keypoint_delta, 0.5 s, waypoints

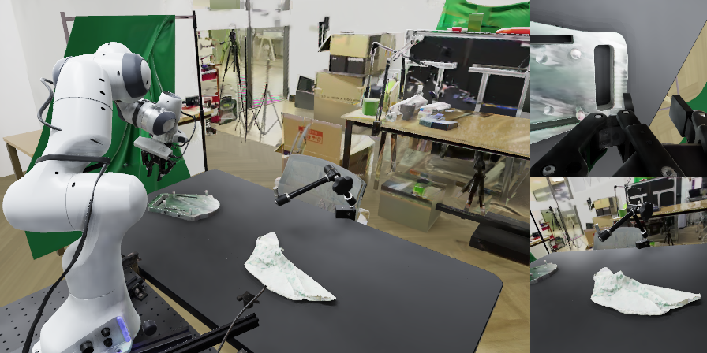R -436 597 1348, -32 95 7, -91 -32 25, 37. Camera 726, 0 41 91, 100 0 0

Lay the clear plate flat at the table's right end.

R454574514574495485576531482
